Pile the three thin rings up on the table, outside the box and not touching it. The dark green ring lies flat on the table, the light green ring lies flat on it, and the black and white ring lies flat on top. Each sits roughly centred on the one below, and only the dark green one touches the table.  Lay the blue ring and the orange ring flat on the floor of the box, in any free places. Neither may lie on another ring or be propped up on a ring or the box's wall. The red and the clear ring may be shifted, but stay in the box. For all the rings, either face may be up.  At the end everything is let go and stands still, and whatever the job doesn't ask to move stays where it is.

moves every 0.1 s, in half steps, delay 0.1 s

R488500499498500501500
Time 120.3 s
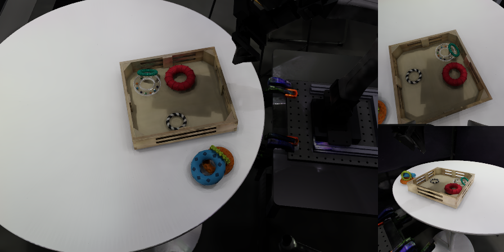C560 R529715431427567508510499599073

R476498498495498505500
R439502498488496507494
R404508498481494510494
R365528505473494510489
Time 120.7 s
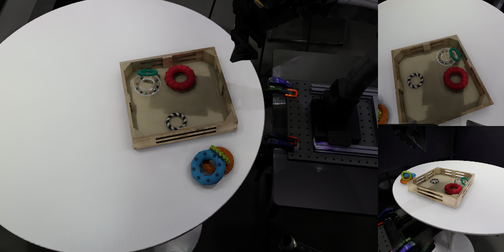C560 R523713431423564506509502600064

R343546510469494509494
R341564520468496507486
R343572529468496507495
R357584540470498503486
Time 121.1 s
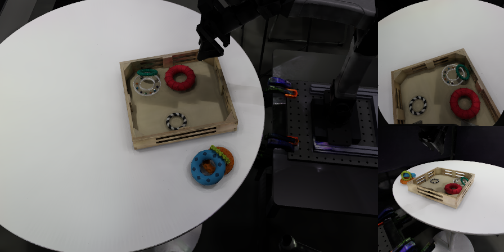C560 R500721435422562497508515599044

R368594547471498501500
R390604550474500498488
R407610548476500496500
R433604542481502493491
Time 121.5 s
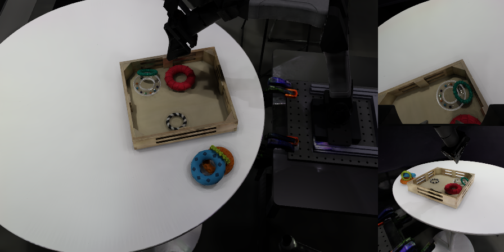C560 R482736444422562492510525596028

R447594535483502494500
R465570525487502495495
R475554517489500495500
R486538509491500496500
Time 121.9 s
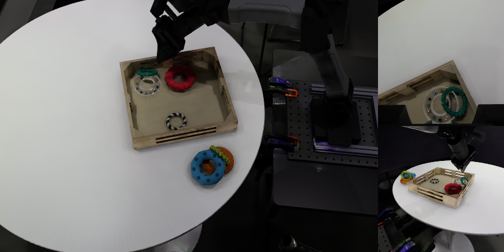C560 R476745449423563491512529595027

R491532504493500496500
R493534503493500494500
R496536501491500494500
R498538501492500492500
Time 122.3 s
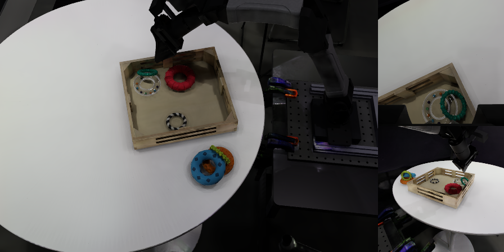C560 R475744449422562491512529595027

R498540501492500492500
R500536502494500492500
R501526502495500495500
R502512500
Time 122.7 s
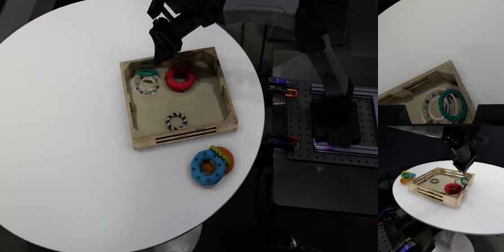C560 R475749449424564489513532594027

hold
hold
hold
R492504498
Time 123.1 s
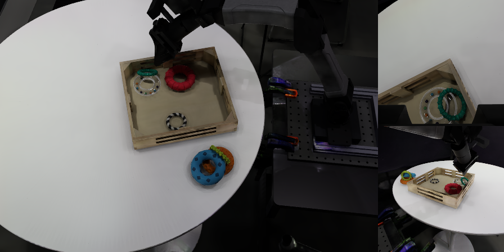C560 R475749449424563488512533594027

R482506496502498500500
R460512495501496502500
R440516492503496505500
R444528487501494502500
R457542475500494498500
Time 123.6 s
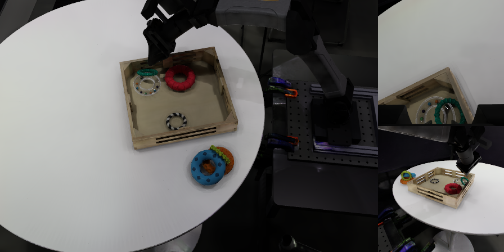C560 R468752451422562488512532594027

R477544468499494494500
R489538467499494494500
R494522474501496496500
R496512481
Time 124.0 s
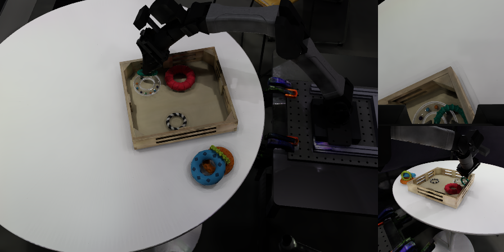C560 R465758448425564486510533594027

R497510487
R499510487
R499510487
R499510487
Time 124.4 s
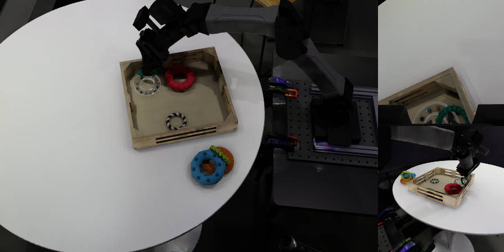C560 R465758448424564486510533594027

R501512488
R501512486
R501512488
R502510490
R502508499
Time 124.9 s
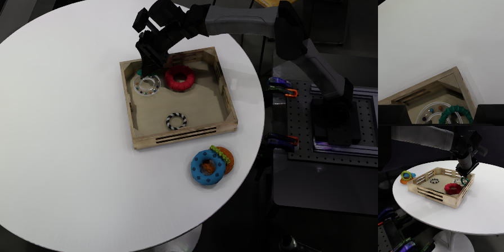C560 R465759446425564485509533594027

R501504504
R503502507
R501502506
R501500506
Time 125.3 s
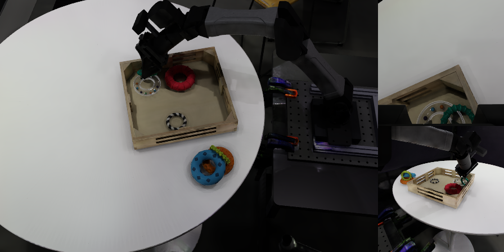C560 R465760446425565485509532594027

R501498504
hold
hold
R500498500498498500474
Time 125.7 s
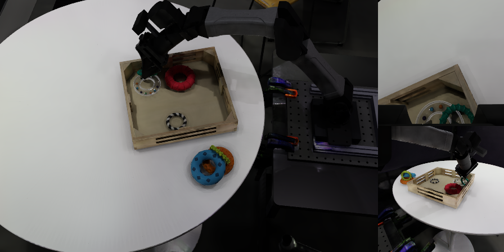C560 R465760446425565486510532594027

R500498500498498500474
R500498500498498500487
R500498498498498500492
R499498498498498500492
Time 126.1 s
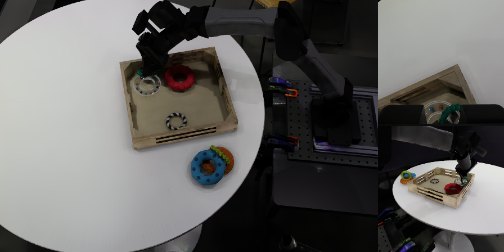C560 R465760446425565485510532594009

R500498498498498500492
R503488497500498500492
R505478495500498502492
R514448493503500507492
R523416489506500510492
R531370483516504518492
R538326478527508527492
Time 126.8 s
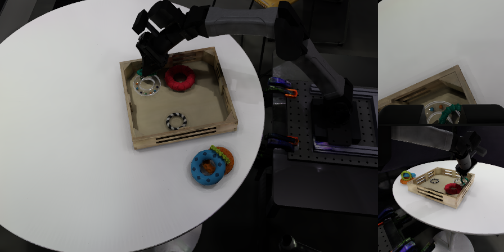C560 R466757446425564486510532594009

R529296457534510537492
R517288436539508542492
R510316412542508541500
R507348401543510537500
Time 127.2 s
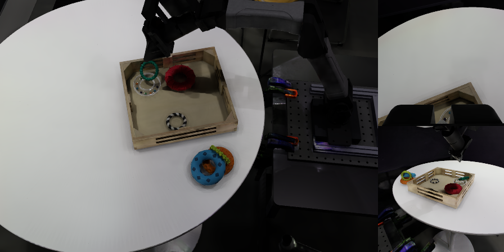C560 R468728435414551496506519598000

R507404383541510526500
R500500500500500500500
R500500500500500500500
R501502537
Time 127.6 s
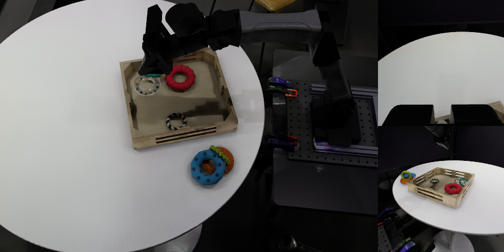C560 R467721421411545496501510599000

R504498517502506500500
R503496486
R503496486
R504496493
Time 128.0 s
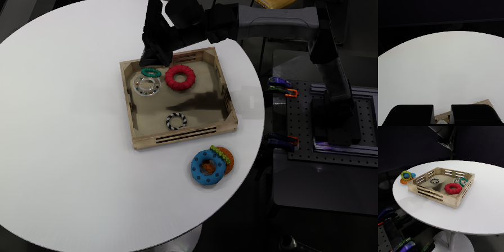C560 R467721424411545499504510599000

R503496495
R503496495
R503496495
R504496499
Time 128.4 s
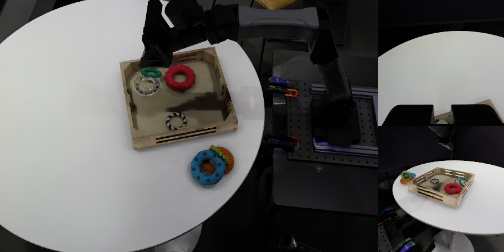C560 R467721423411545499503510599000

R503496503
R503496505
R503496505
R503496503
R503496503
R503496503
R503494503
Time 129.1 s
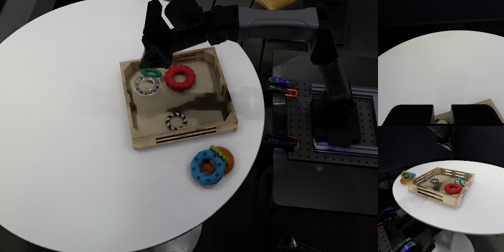C560 R467722423411546499504510599000

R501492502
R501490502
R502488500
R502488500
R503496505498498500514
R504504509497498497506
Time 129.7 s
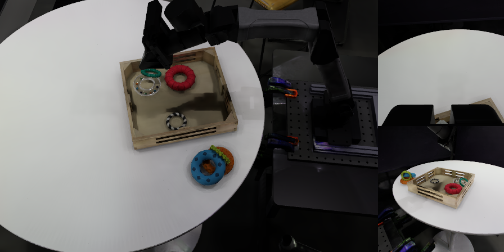C560 R467722423411546499504510599000

R509528521492494492508
R516552537487492485500
R527582560481492477514
R534602572478492472507
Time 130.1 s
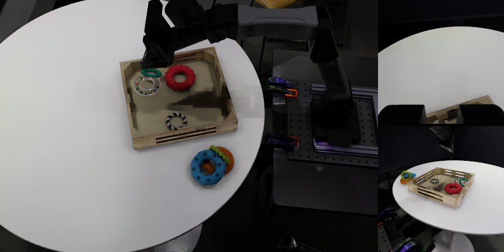C560 R469726429413549497504513599010

R542612574476496470512
R545612570476498470507
R540600555480500473509
R537590544481500475500
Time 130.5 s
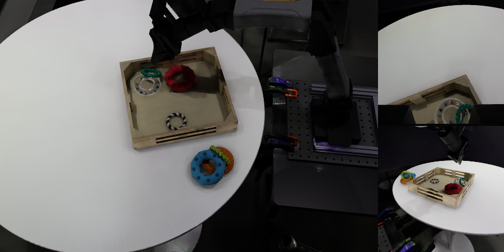C560 R475738444418558496510521597023

R527576525484500480505
R522570511486498482500
R515560499489496485500
R510548494491496488500
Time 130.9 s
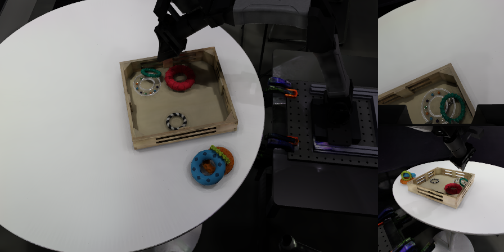C560 R478743449421561496513523596026

R506540493492496490500
R505538495492496490500
R505538495492496490500
R505538495492496490500
R505538497492496490500
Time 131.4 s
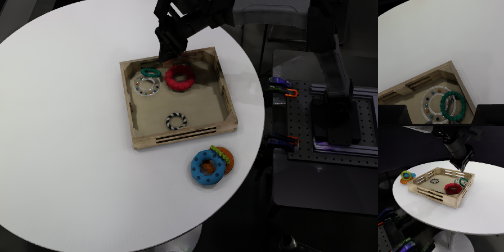C560 R478744448421561495512524596026

R504538499494498490500
R504534499496500491500
R502520499497500493500
R502506499
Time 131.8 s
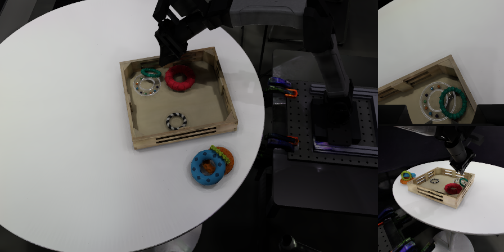C560 R479749448424565492513526596026

hold
R496494501
R496492501
R496492501
R496494501
R496492501
R496492501
R496494501
R496494501
R487496501
R478498499
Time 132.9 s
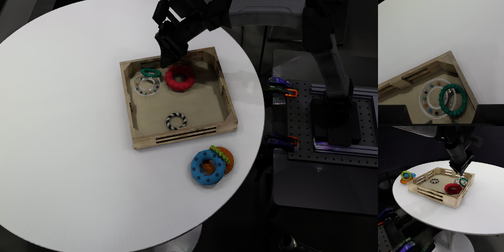C560 R479749448425565492513527595026

R457506498501498504500
R443516497501496504500
R447532491500496500500
R454544485
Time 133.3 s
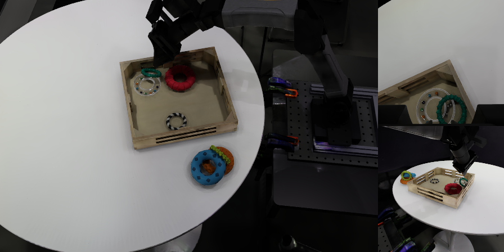C560 R472752450423564492512526596026

R473544475499494496500
R484536474499494496500
R486518480
R489504485500496500500
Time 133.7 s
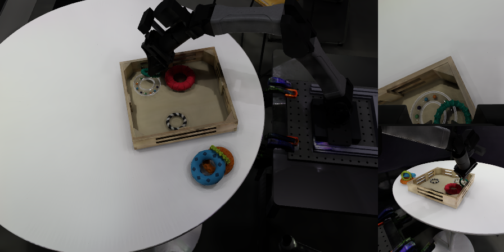C560 R470760447427567490512527595026

R488496489
R490494489
R495498488
R497500487
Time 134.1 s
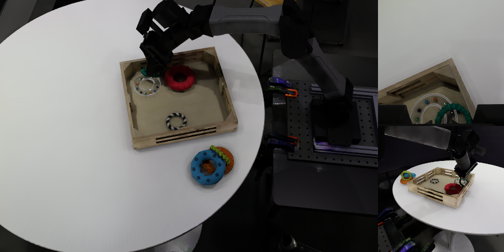C560 R469759448426567490511527596026

R497502487
R499502487
R499502487
R500500490
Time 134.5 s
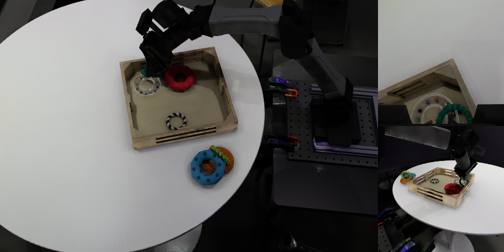C560 R468759447426567489511527596026

R499500496
hold
hold
hold
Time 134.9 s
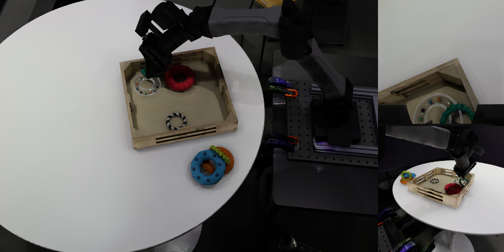C560 R468759446427567489510527596026

hold
R501504502
R504506501
R504508501
R504510501
R504510501
R504510501
R504510501
R504510501
R501506502
R499498504
